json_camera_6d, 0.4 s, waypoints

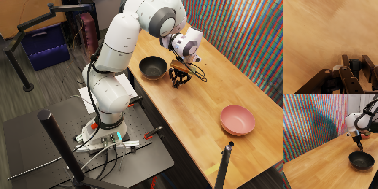R 198 -53 1391, -22 81 55, -91 -37 18, 20. Camera 1079, 0 -62 -79
{"arm": {"position": [0.198, -0.053, 1.391], "rotation": [-0.346, 0.461, -0.817, -0.912, -0.370, 0.177], "gripper": 0.020}}

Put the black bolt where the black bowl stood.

{"arm": {"position": [0.198, -0.053, 1.390], "rotation": [-0.344, 0.458, -0.819, -0.912, -0.371, 0.176], "gripper": 0.034}}
